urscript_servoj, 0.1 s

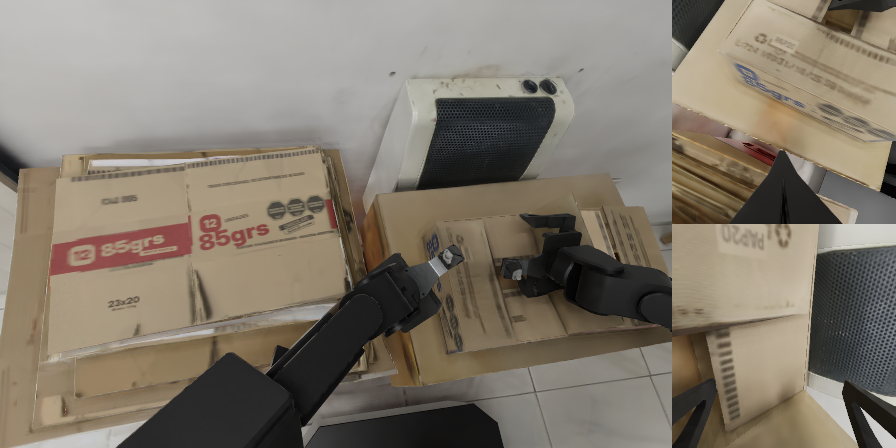R joints -44 31 75 -84 -1 16 51, 507 -121 117, 67 7 -74, 74 0 67, 99. L joints 52 -40 -86 86 56 -12 -27, 445 103 132, 29 -58 -76, -89 -45 0, 0. Camera 315 322 733, 38 -15 -92, -12 -99 11
servoj([-0.7719, 0.5336, 1.3079, -1.4729, -0.0111, 0.2785, 0.8868]) # right
rq_move(3) # right
servoj([0.9096, -0.6959, -1.5066, 1.4988, 0.9834, -0.2075, -0.4716]) # left
rq_move(255) # left

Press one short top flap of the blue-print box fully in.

servoj([-0.7531, 0.5400, 1.3190, -1.4881, 0.0295, 0.2364, 0.8839]) # right
rq_move(1) # right
